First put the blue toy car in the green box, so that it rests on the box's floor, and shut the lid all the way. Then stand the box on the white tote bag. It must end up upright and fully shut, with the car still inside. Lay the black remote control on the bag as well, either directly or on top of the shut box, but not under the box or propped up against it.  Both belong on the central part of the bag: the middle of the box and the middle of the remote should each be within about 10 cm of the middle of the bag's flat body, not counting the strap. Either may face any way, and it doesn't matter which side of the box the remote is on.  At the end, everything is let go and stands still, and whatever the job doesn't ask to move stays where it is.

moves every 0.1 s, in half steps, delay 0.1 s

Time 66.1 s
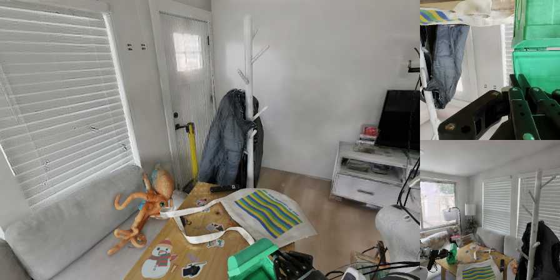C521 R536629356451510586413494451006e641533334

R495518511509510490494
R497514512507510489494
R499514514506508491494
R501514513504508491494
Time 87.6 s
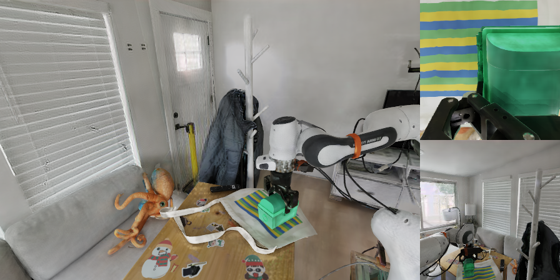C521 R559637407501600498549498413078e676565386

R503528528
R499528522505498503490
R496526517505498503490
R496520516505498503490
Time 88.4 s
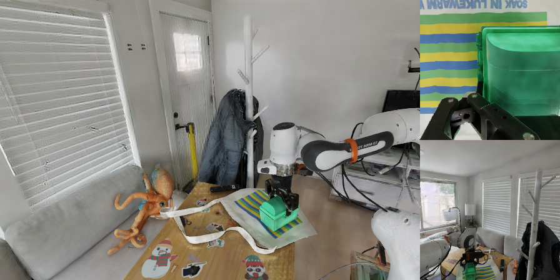C521 R561644410502600497549497413078e677566386

R493516513505498503490
R495516511505498503490
R495514511505498503514
R495514511505498503510
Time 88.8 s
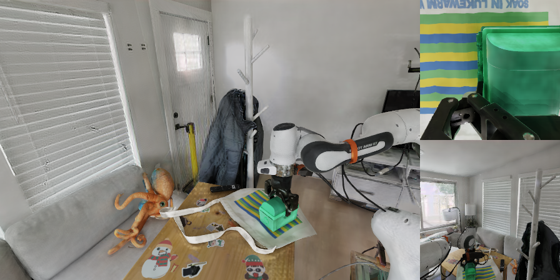C521 R561644410501600497549497413078e677566387

R495514511505498503510
R495512511505498503505
R496508509
R496502507
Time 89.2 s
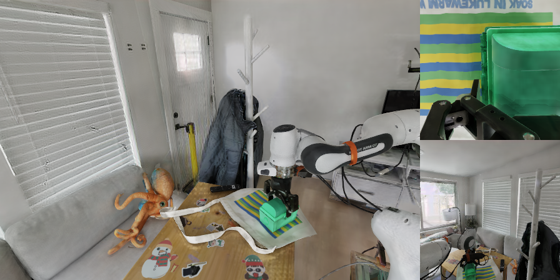C521 R560646411501600498550498413088e677566387

R499500506
R499498504
hold
hold
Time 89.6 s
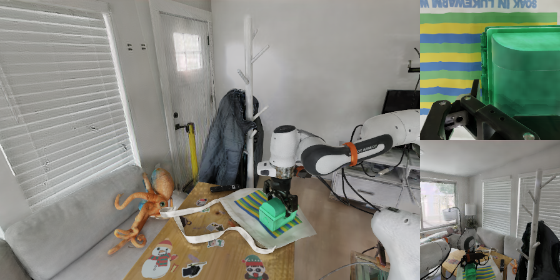C521 R560646411500600500550500413088e677567387

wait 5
R500482498
R500464498
R500442498
R503426497
R506402493
R507384489
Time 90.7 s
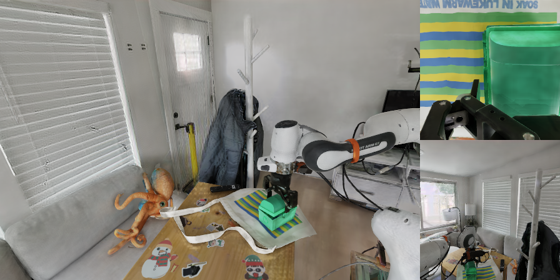C521 R559640413498600502550502414088e678566386

R498390500495504495500
R489402510495506495500e468460490
R470436530495508495500e445452498
R454462544494512492500
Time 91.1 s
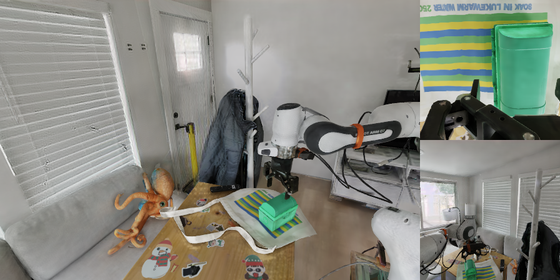C521 R559626415496600502548504412088e677565385

R445480546494512490500
R433490553496514491495
R426494558496514491495
R422494563498516493500
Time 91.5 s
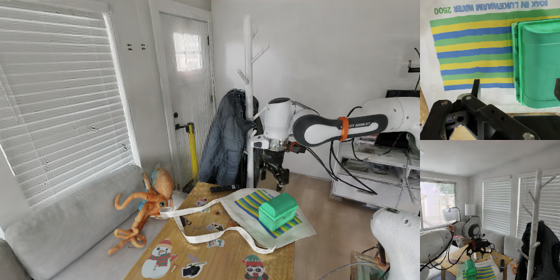C521 R553624423497600501544502410084e670561387

R439492545498514493500
R439492546498516493500
R436494548498516493500
R428500558497520495500
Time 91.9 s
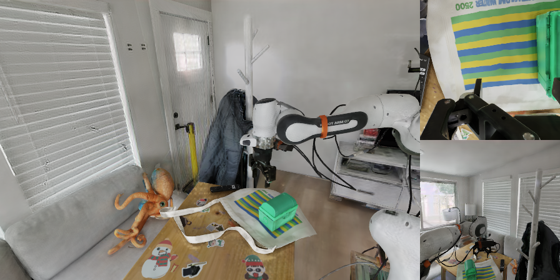C521 R546625432498600501539501408082e660558391

R438496542499516496500e409466500
R435496544499516496494e407470501
R435496545499518496494
R428498556501520496500
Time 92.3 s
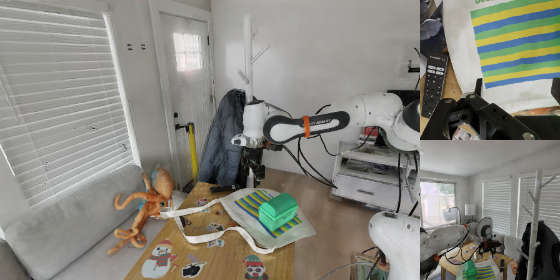C521 R538628441498600500534500406078e650557394

R438492540501516496500
R436492542500518498500
R433494545500520498500
R426498558500522498500
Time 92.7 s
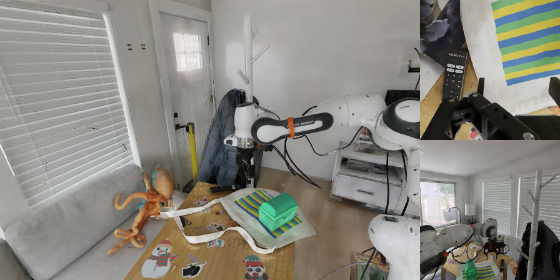C521 R531632449499600500529500404076e640557397

R438494542500518498500
R433494543500516498494
R433492543500516500494
R432496547498518500500
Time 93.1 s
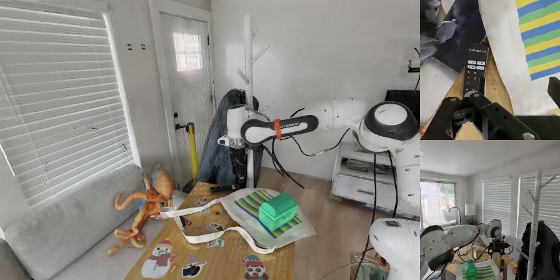C521 R525635457500600501522501403072e631560401

R436498542498516500500
R442498535498516500500
R448494526498514500500
R456490520498512500500
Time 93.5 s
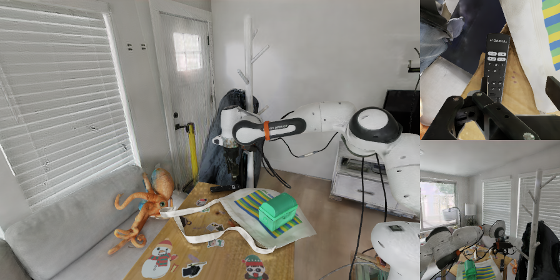C521 R519637464500600501517501401070e623564403

R461486515498510500500
R464484512499510498500
R467484510499510498500
R467482508499510498500
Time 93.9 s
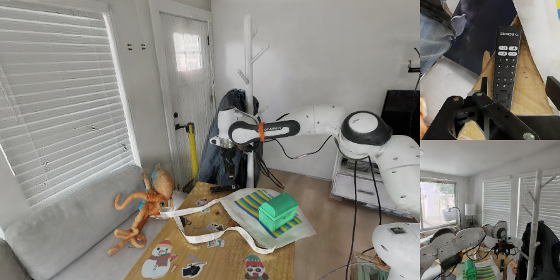C521 R516639468499600500515500401070e619567405

R467482506499510498500
R470482505500508498500
R473480499500508500500
R476478496500506500500
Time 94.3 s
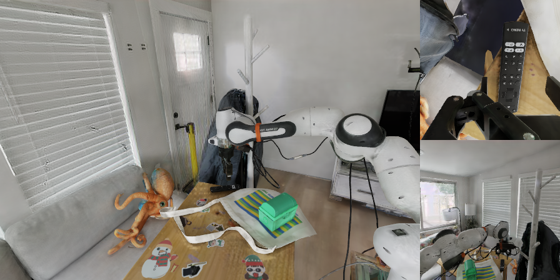C521 R514640470500600500513500401070e616570406

R481476493500506498500
R481476493500506498500
R482476491
R482476491
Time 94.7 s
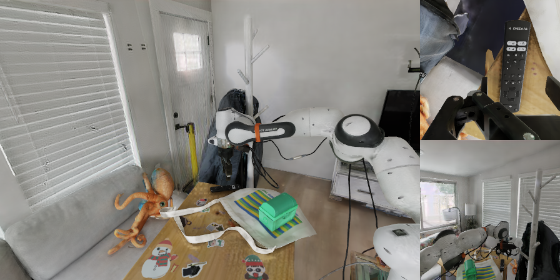C521 R513640471499600500512500401070e615570407

R484478492
R489484495
R496492499
hold
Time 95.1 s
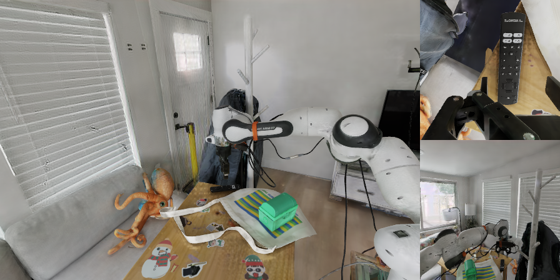C521 R511637469500600500510500401070e613570406

R503502503
R504502501
hold
hold
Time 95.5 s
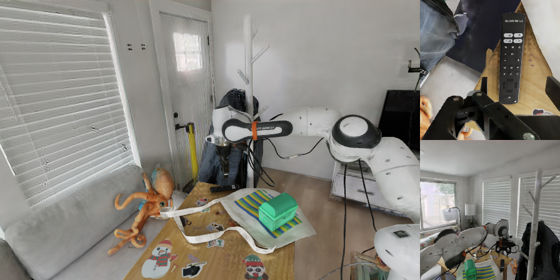C521 R511637470500600500510500400070e613570406

hold
R501532496500500502493
R501560496500502502493
R501588496500502502494
R499604498
R497588497
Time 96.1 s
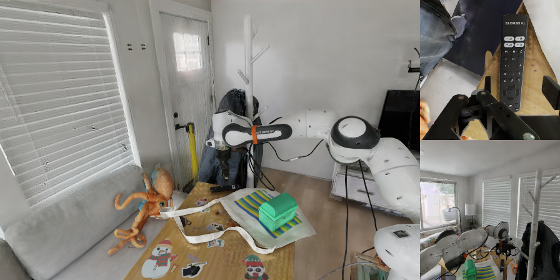C521 R511644469501600499509499400063e613572407

R497568495
R497544497
R499530498
R500518500
